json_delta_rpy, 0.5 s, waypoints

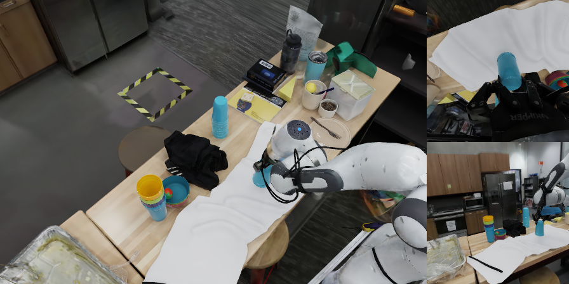R 469 -69 159, 27 -4 -96, 17 99 1, 53. Camera 79 520 1262, 44 -38 -81, -66 -75 0

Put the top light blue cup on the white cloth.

{"arm": {"position": {"x": -17.9, "y": 2.8, "z": -21.6}, "rotation": {"roll": -0.8, "pitch": -1.8, "yaw": 0.7}, "grip": 0.15}}
